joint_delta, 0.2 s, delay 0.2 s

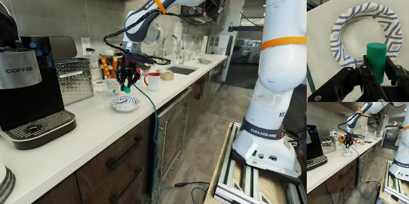R joints -4 10 13 -121 10 137 24, 584 112 100, 5 18 -98, 40 90 19, 29. Camera 86 637 351, 48 -77 -41, -84 -55 5

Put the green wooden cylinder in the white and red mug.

R437463446567455374399471
